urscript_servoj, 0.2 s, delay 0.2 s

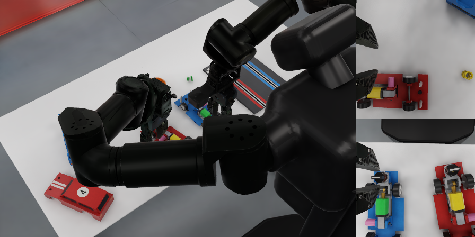R joints -92 -20 111 -107 -66 69 11, 365 -56 57, 4 0 -100, 100 8 4, 25. L joints -83 51 -104 -107 157 14 70, 396 177 82, 4 1 -100, 26 -97 0, 39. Camera -280 566 1170, 51 -36 -78, -59 -81 -1
servoj([-1.5982, -0.3538, 1.9355, -1.8717, -1.1434, 1.2116, 0.1982]) # right
rq_move(189) # right
servoj([-1.4531, 0.8965, -1.8215, -1.8674, 2.7446, 0.2526, 1.2184]) # left
rq_move(151) # left

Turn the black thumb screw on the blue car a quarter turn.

servoj([-1.5968, -0.3553, 1.9397, -1.8682, -1.1366, 1.2005, 0.2081]) # right
rq_move(255) # right
rq_move(148) # left
